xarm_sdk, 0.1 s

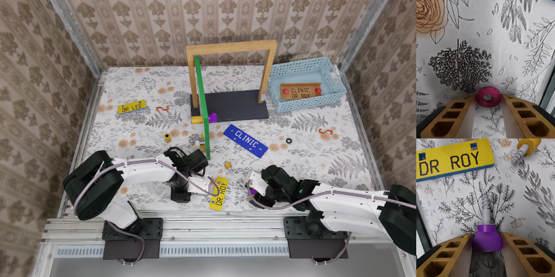R 121 -114 13, 26 51 -82, 89 -45 0, 33. L 126 139 12, 0 0 -100, -100 0 0, 31. Camera -181 22 950, 49 3 -87, 0 -100 -3
right.set_servo_cartesian([121.0, -114.3, 13.1, 179.7, -35.2, 63.6])
right.set_gripper_position(302)
left.set_servo_cartesian([125.7, 139.3, 12.3, 179.8, -0.2, -90.2])
left.set_gripper_position(281)

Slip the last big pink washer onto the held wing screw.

right.set_servo_cartesian([121.7, -112.2, 30.0, 179.6, -35.5, 64.1])
right.set_gripper_position(0)
left.set_servo_cartesian([126.0, 141.7, 31.8, 179.0, -0.4, -90.3])
left.set_gripper_position(0)
